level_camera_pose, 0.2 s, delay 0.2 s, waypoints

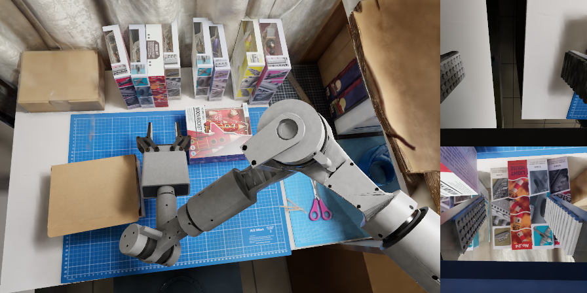R -62 652 246, -11 48 87, -99 -6 -9, 57. L -489 617 84, 1 100 -1, 99 -1 13, 81. Camera 775, 12 95 29, 99 -13 0
R485663311489548587401494491057 L378654271501600499599499513081

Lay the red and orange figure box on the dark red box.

R483665317492546588400500491058
